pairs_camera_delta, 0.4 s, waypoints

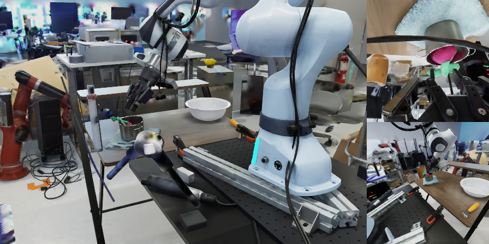R -198 -55 1226, -48 86 -16, 61 20 -76, 39. Camera 493, 0 -94 -33

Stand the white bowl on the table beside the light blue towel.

position x=+75 y=-15 z=+38 rotation rx=+8.4 ry=+24.0 rz=-15.0 grip=-1
